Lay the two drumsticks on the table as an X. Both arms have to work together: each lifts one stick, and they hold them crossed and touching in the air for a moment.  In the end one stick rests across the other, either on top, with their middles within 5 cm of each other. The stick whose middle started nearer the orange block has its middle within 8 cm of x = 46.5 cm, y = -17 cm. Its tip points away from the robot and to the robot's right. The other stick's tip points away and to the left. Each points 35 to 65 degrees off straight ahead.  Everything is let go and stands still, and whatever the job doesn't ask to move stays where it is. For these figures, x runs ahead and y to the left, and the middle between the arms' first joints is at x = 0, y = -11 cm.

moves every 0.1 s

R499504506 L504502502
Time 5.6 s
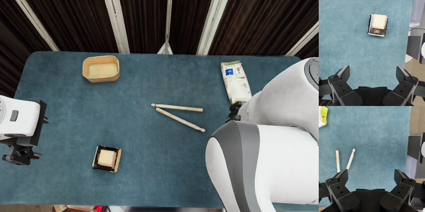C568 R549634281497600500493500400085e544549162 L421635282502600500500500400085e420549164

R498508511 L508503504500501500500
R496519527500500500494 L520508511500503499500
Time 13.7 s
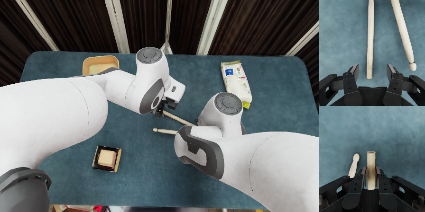C568 R543697298499600499487499401015e545547226 L507692326515599493456500410052e442564250

R503495493 L504507507
R501496495 L504507506
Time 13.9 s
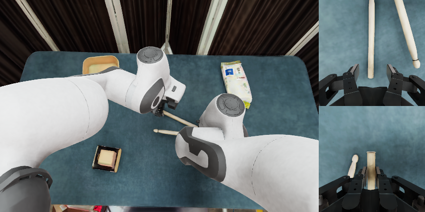C568 R544697297499600499487499401015e545546224 L507692326514599493455500410052e442564251

R500498497 L503507504
R498499499 L503505502
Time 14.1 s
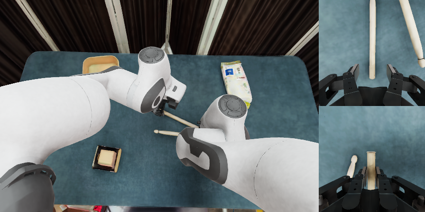C568 R544696297498600500488499401015e545546223 L508693327514599493455500411052e443565252

R498501500 L501502501
R498501501
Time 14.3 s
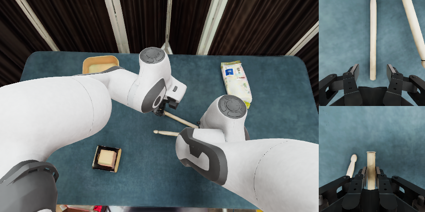C568 R544696297498600500488500401015e545546223 L508694327514599493455500411052e443566252

R499502501 L500498499
R500502501 L499497499
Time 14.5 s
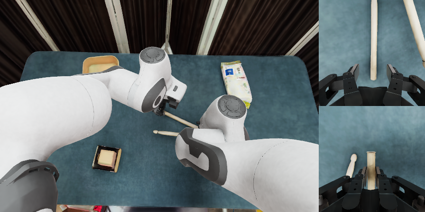C568 R544696297498600500488500401015e545546223 L508694328514599493455500411052e443566253

R500502501 L499498498
R500502501 L499498498
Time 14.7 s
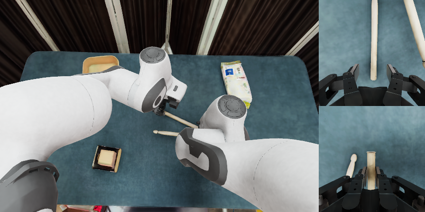C568 R544696297498600500488500401015e545546223 L508694328514599493456500410052e443566253

R500502501 L499498498
R500502501 L499498498
R500502501 L498498498
R500502501 L498498498
L498504498
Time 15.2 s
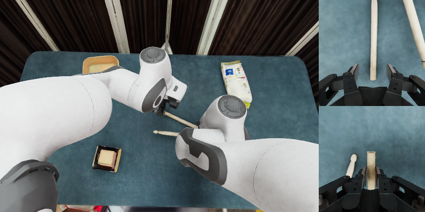C568 R544696296498600500488500401015e545546223 L508694327514599493456500410052e443566253

L498510499
L498518499
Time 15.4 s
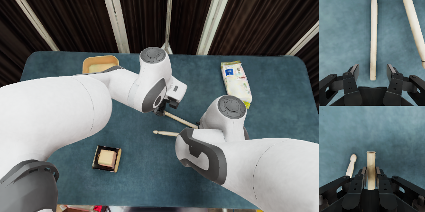C568 R544697296498600500488499401015e545546223 L508694327514599493455500410052e443566253

L498525499
R500499502 L498527500
